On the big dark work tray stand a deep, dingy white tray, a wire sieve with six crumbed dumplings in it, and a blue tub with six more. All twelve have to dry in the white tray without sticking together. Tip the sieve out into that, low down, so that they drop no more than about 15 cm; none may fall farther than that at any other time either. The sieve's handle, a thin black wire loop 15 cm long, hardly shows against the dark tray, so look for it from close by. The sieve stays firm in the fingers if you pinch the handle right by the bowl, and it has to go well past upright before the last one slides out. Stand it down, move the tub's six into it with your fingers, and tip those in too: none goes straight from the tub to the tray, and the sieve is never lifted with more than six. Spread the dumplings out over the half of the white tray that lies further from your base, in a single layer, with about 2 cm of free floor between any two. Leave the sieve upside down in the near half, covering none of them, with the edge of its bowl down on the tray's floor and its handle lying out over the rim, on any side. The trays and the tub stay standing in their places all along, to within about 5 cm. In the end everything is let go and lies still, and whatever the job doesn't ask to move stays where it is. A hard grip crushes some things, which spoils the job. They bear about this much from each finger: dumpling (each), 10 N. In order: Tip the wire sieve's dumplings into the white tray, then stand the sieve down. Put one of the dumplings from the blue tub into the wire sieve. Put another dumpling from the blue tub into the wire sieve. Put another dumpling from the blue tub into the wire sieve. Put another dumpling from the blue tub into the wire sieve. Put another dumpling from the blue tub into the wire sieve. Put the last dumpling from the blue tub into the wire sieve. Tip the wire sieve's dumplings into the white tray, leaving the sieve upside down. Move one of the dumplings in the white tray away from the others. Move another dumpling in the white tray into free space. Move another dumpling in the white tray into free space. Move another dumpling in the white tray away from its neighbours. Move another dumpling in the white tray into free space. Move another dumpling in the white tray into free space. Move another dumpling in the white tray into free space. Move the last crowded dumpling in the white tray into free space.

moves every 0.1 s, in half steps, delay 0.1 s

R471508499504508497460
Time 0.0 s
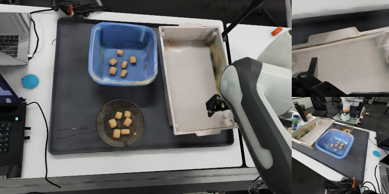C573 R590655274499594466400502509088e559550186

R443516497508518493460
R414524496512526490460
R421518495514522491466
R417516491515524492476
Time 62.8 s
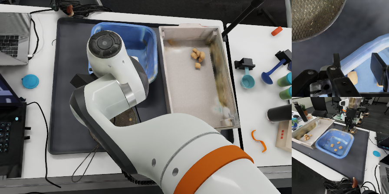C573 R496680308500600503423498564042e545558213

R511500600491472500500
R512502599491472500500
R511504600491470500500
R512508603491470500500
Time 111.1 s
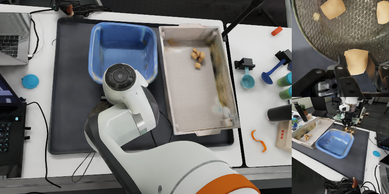C573 R505691288502600499401502512028e547554204

R483574485501506503500
R483568493
R484554501
R485546503500502504500
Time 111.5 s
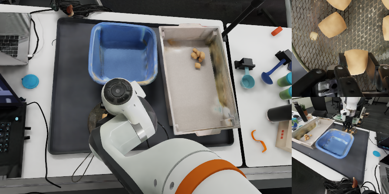C573 R505700284502600500401502516028e547555208

R486540506
R486536506
R487532507
R487530507
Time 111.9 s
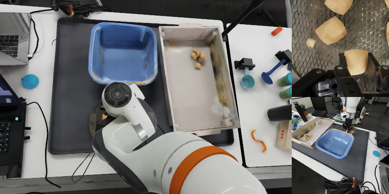C573 R504705283502600500401502516028e547557212

R487530507
R487530507
R487526507
R487520507
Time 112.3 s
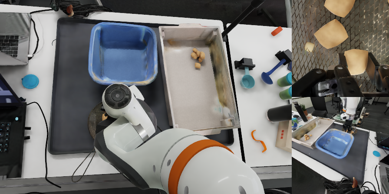C573 R504708283502600500401502517028e547558214

R486514509
R486510509
R487510511
R488508510
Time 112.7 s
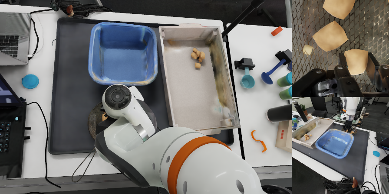C573 R504709283501600500401501517028e547559216

R491508509
R494504508
R497502505
hold
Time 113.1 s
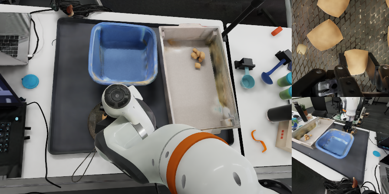C573 R503710284500600500401500516028e547560217

hold
hold
hold
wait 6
R501498498500502500512
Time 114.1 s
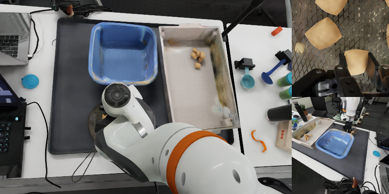C573 R502711284500600500401500517028e547560218

R501498498500502500512
R501454498500502500509
R501412498
R497386485503504499500
